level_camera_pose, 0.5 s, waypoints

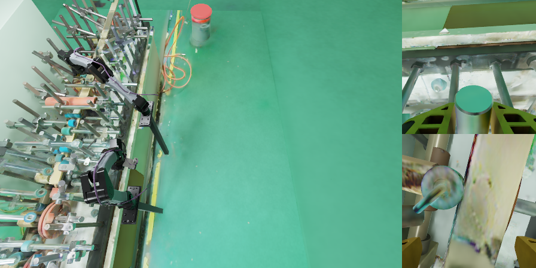R -871 1073 1003, -19 92 34, 96 10 25, 74. L -502 1136 317, -26 97 0, -6 -2 -100, 24. Camera 2034, 0 91 42, 100 0 0
R282768501481592534596510525074 L374784329474597500494498400024

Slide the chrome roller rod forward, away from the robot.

R283777502487594533596504526074 L374784329474597500494498400000
